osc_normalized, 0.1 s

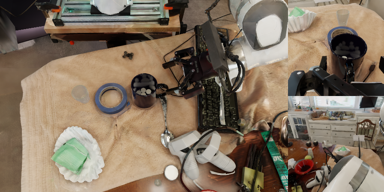R 458 209 124, 7 -87 -48, -100 -7 -1, 87. Camera 777 145 641, -45 0 -89, 0 100 1

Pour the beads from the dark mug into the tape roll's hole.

[0.000, -0.001, -0.002, 0.000, 0.000, 0.000, -0.99]
